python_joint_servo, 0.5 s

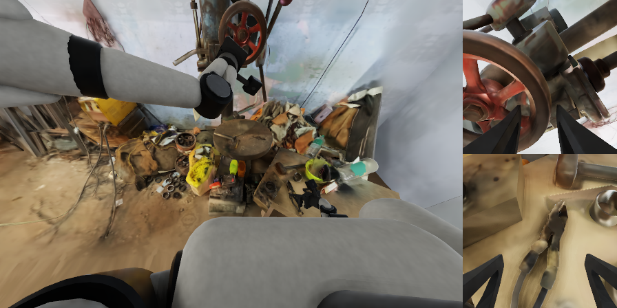R joints 35 18 25 -109 -5 11 -46, 419 -320 71, 74 31 -60, 39 -92 1, 78. L joints -98 50 -91 -124 -32 61 -15, 559 68 674, 100 -9 2, 7 56 -83, 34. Torso joints 440. Base. Camera 64 61 756, 69 1 -72, 1 -100 0
right.servo_j([0.618, 0.311, 0.442, -1.901, -0.093, 0.196, -0.804])
right.gripper.move(0.078)
left.servo_j([-1.717, 0.869, -1.591, -2.167, -0.557, 1.064, -0.267])
left.gripper.move(0.034)
torso.move(0.440)
base.move(0.000, 0.000, 0.000)

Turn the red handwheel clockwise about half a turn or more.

right.gripper.move(0.079)
left.servo_j([-1.710, 0.855, -1.590, -2.152, -0.557, 1.061, -0.267])
left.gripper.move(0.018)
